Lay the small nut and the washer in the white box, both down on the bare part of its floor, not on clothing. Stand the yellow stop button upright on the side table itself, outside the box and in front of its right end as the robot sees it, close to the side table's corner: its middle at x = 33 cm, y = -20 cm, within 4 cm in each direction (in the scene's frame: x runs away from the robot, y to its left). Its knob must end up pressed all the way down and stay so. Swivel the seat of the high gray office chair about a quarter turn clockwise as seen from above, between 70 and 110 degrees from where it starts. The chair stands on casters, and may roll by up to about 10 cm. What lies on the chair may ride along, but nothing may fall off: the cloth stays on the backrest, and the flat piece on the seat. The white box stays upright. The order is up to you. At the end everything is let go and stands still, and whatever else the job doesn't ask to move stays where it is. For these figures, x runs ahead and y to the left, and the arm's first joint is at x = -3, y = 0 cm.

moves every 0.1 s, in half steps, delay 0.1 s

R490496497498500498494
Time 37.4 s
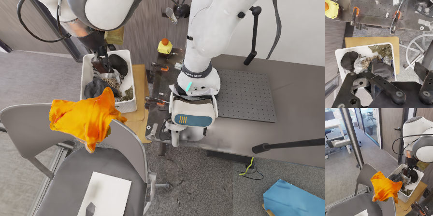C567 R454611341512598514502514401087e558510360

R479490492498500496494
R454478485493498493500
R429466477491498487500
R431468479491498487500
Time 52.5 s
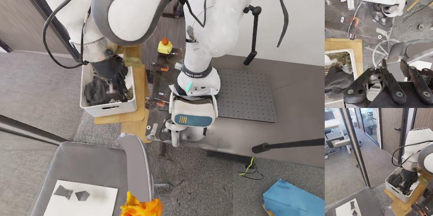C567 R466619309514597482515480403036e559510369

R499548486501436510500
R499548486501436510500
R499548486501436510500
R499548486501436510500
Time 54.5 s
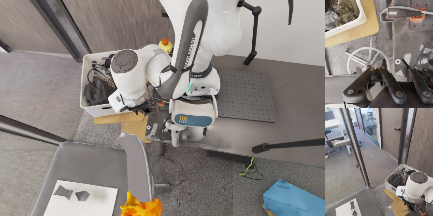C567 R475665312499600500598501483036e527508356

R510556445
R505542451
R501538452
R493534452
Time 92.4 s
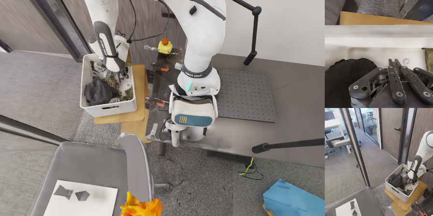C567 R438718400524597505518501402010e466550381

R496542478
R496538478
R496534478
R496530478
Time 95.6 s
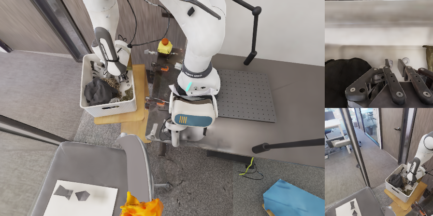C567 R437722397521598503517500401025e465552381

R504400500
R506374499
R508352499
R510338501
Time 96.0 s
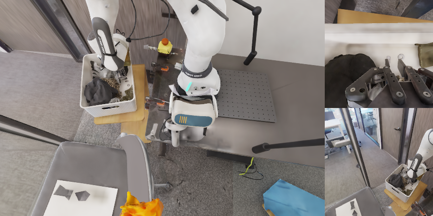C567 R436708397521598503517499401025e472542380

R514332503
R519332504
R536342514502506500514
R551354525504512502514
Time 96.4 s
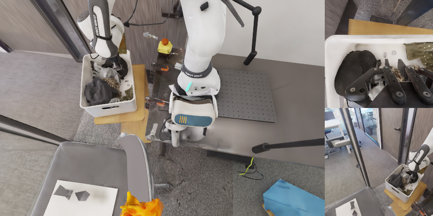C567 R437685397521598502516499401028e487526378

R579372540502522504532
R598386550503530506522
R600406554503532506540
R594422553503532506531
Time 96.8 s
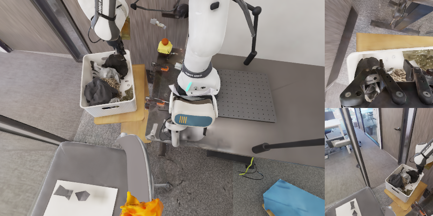C567 R448669404519598500506499400058e504515377

R584432550503530506521
R576446554505530506520
R573456561505530506510
R571464567505530506508
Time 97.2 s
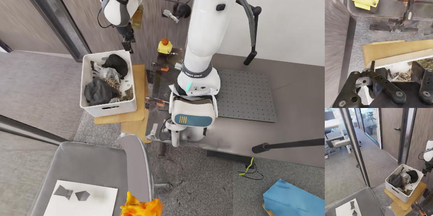C567 R460661411516599497492498400087e519510376

R570476571505528506500
R568484575504528504500
R564490576504526504500
R567496565506522503500
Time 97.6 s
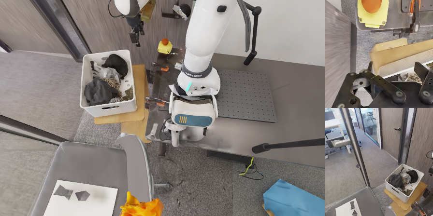C567 R471659420514599495478498403087e528508377

R564500556506518503500
R559502544507514505500
R538500532505508506500
R531502523505504506500
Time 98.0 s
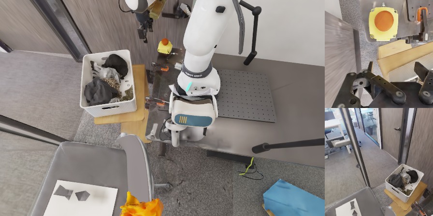C567 R481660425513599494470498405087e531508377

R526502517506502503500
R524502516506500503500
R524502514506500503500
R520500516506502503500
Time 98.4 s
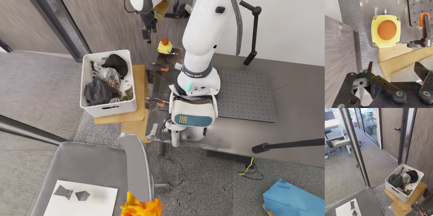C567 R485661425513599494469498405087e533508377

R514500517506502503500
R514498517506502503500
R514500517506502503500
R514500517506502503500
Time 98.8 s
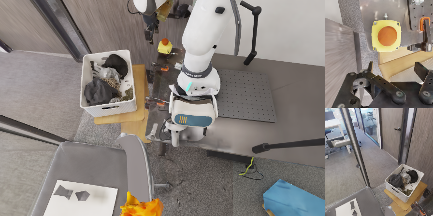C567 R487662424512599494469498405087e535508377

R508498517506502503500
R504496520504502504500
R500494520
R498494522
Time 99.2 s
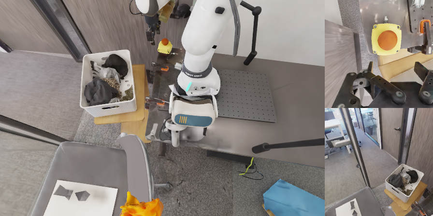C567 R489662424512599494469498405087e536508377

R496494521
R496494521
R498494518
R497496514
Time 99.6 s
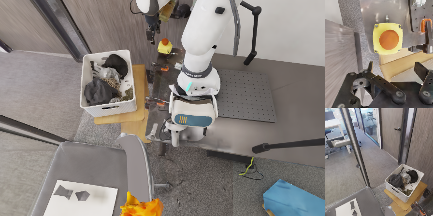C567 R489662425511599495469499405087e536508377

R497498510
R497498506
R498500504
hold
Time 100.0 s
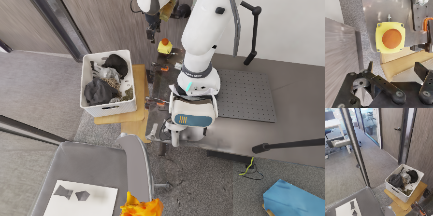C567 R489662427510599496469499405087e537508377

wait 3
R504508498
R510516497
R521534494
R531552489
R545564483500498498500
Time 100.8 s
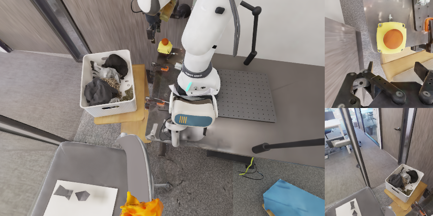C567 R490663427510599496468499405087e535508378

R554570480
R562564480
R566556479
R551538485
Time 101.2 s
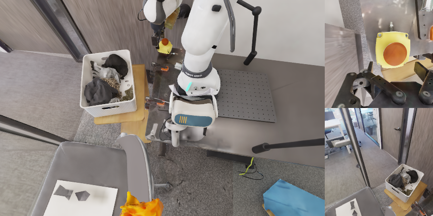C567 R497672424511599496469500405087e529509382

R545528485
R539520488
R533516489
R527512489
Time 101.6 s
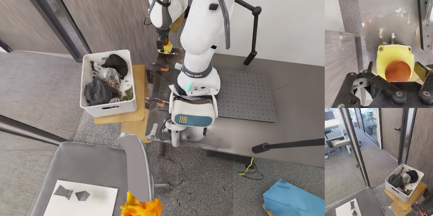C567 R503675423512599496469500405087e527510385

R517508490
R511506493
R507504493500500502460
R508504495500500502460
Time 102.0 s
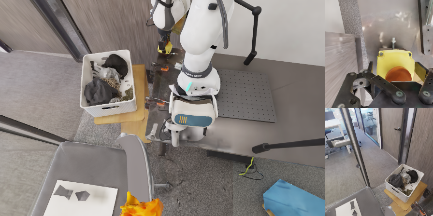C567 R504676422512599496470500405084e527510385

R507504493500502502460
R508504495500502500460
R506504495500502500460
R506504495500502500460
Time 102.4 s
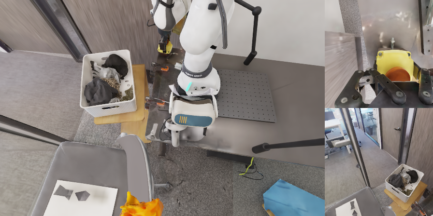C567 R504676422511599497470500405069e527510385

R506504495500502500460
R506504495
R506504495
R506504495
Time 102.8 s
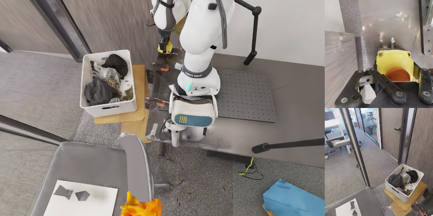C567 R504676422511599497470500405069e528510385

R506504495
R506498495
R506492495
R499482490
R493474487
R486468483
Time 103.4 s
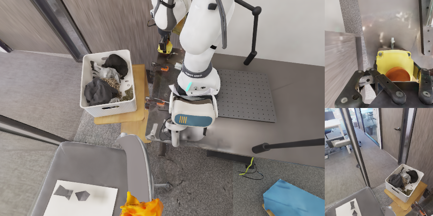C567 R504675422511599497471500404069e529510384

R480466484
R480470486
R484476486
R489482487
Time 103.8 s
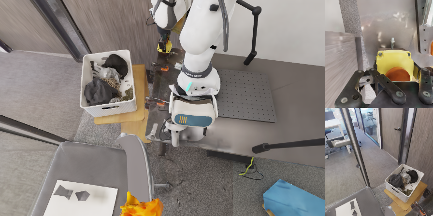C567 R503673421511599497470500405069e532509382

R491486489
R491488491
R491488493
R491488493
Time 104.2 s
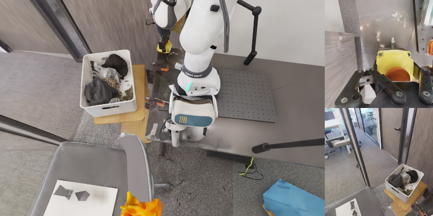C567 R503672420511599497470500405069e533509381

R494490497
R496494496
hold
hold
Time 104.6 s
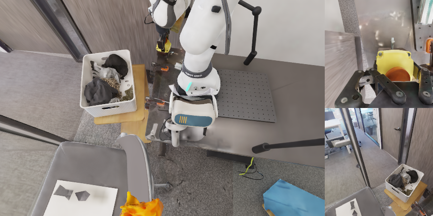C567 R502671420511599497469500405069e535508380

hold
hold
hold
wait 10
R498502504
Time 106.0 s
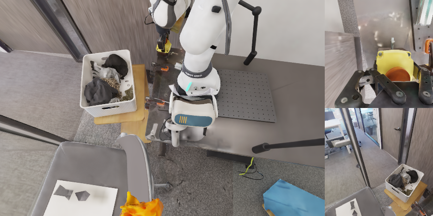C567 R502671419511599496469500405069e535508380

R498500504
R496500504
R496500504
R496500504
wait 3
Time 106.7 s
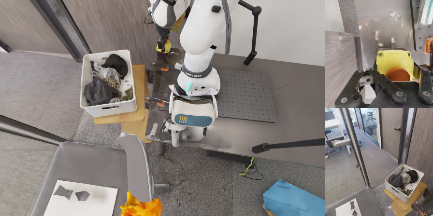C567 R502671420511599497469500405069e535508380

hold
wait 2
R490500501498496500490
R478498502498492500490
R450498507500482500490
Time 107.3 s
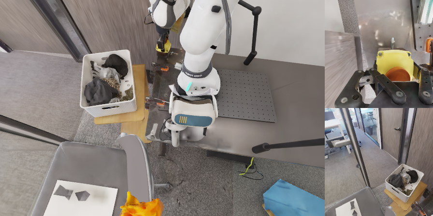C567 R500671420511599497470500405069e534508380

R429496511500472498490
R443498510500474498490
R437504513498472496490
R435510517498468496490
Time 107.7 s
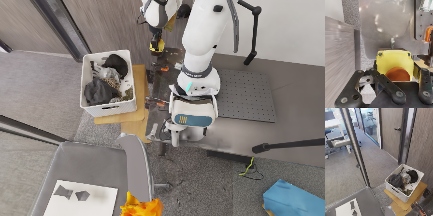C567 R490670421510599499480501402069e528509381

R434512519498468496490
R428524522498464496490
R424534524500464496490
R430538525500466496490
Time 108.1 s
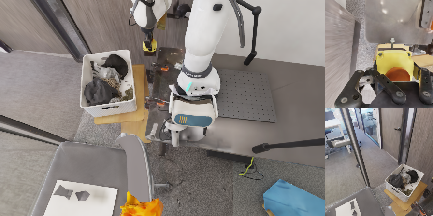C567 R478672422510600499495500400069e518511382

R432552527500468496490
R437564529500468496490
R449564527500472496490
R460578526500478496490
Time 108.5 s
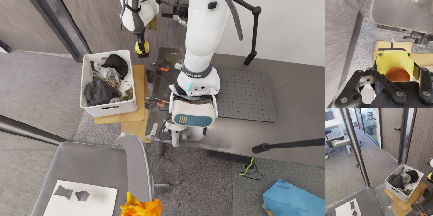C567 R467679424511599501510500401069e505516385

R470588523500484498490
R482580522498488498490
R490588519498492498490
R494592517
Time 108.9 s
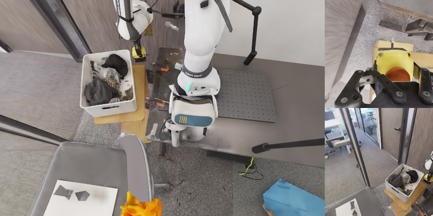C567 R463690425512599502516500401069e492525390

R498576516
R497578514
R495578513
R495560513
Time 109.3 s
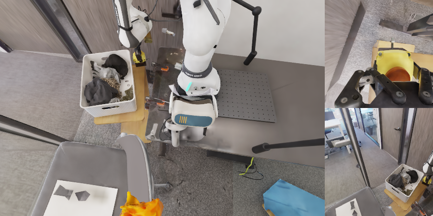C567 R462701425512599502516500401069e484533395

R497558512
R497552512
R497546512
R499542510
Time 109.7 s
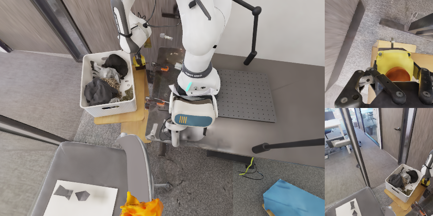C567 R460709425512599502517500401069e479541398

R501536510
R503530510
R505524512
R505516512
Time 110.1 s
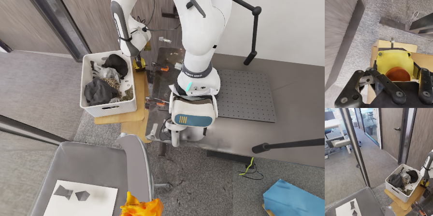C567 R460715425512599502518500402069e476545399

R505514512
R505514510
R507512509
R507510509
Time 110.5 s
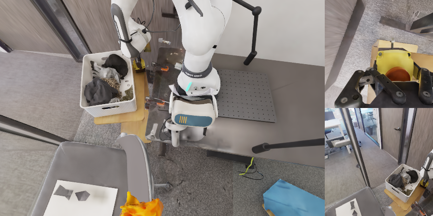C567 R459717425512599502518500402069e475548400

R509508509
R509508509
R509508509
R509506509
R509506509
R509506509
R507506509
R507506509
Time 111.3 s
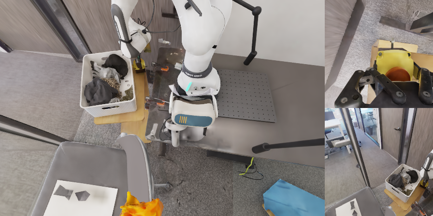C567 R459717425512599502517499401069e475548401

R507506509
R507506509
R507506509500498500518
R507506509500498500518
R507506507500498500518
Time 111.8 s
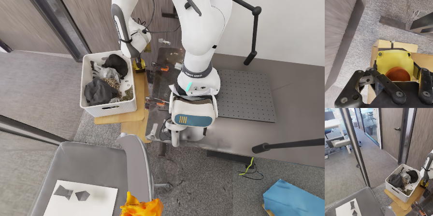C567 R459717426512599502517500401076e475548401

R509504505500498500511
R506502503
R504498502
hold
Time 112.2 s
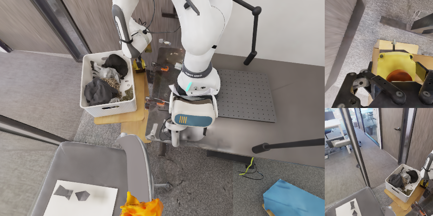C567 R460718427512599502518500402087e475549402

hold
R500496498
R500496498
R500496498
R500496498
R502484500
R502472500
R506450499
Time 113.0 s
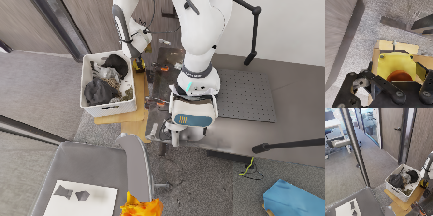C567 R460718427511599502518500402087e475548402

R510430499
R507418493498500502486
R505412489497500506486
R494414484495500513465
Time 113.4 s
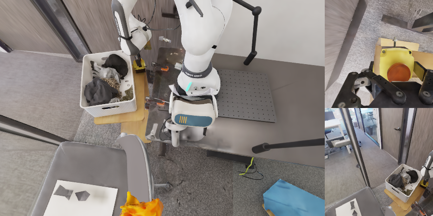C567 R458711428509600503518501402074e479543401

R488420481494500517475
R488438483493500515460
R493454487495500511460
R499470490497500506460
